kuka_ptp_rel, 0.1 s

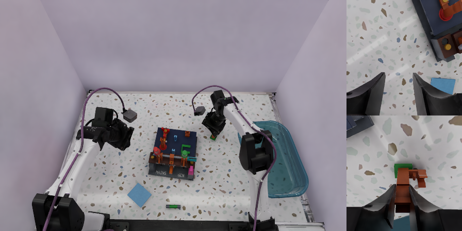R joints 14 133 115 -64 -10 -46, 446 -185 53, 8 21 -97, 87 -49 -3, 18. L joints -7 82 71 -47 14 22, 330 236 178, 48 -31 -82, -54 -84 0, 44. Camera -94 14 996, 56 1 -83, 1 -100 -1

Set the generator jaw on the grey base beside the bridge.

R: PTP_REL {A1 0.98, A2 -0.88, A3 -0.44, A4 -0.51, A5 -0.17, A6 -0.20}
R: GRIP(0.0)
L: GRIP(44.9)
